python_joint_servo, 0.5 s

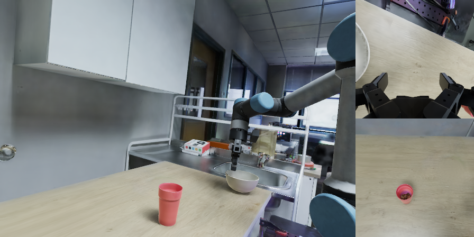R joints -218 -88 112 -94 -75 122, 423 -82 135, -10 40 -91, -28 87 41, 85. Camera 192 743 347, 53 -84 -5, -84 -54 10
arm.servo_j([-3.808, -1.542, 1.963, -1.645, -1.313, 2.129])
arm.gripper.move(0.085)

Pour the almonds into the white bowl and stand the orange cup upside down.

arm.servo_j([-3.649, -1.141, 1.687, -1.183, -1.006, 2.658])
